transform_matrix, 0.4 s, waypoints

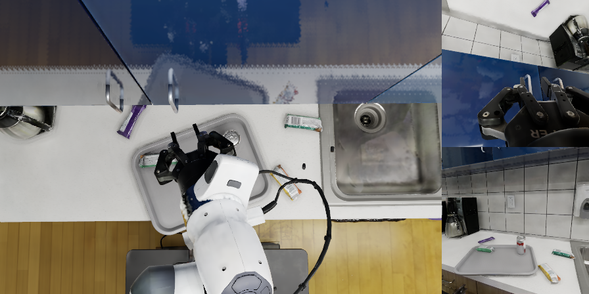R 475 44 667, 67 26 -70, -35 94 1, 38. Camera 360 -14 1414, 12 -1 -99, 0 -100 1
matrix: -0.652 -0.351 0.672 0.475 -0.240 0.936 0.256 0.044 -0.719 0.006 -0.695 0.667; gripper: 0.038

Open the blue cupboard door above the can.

matrix: -0.654 -0.350 0.671 0.525 -0.239 0.937 0.255 0.066 -0.718 0.007 -0.696 0.670
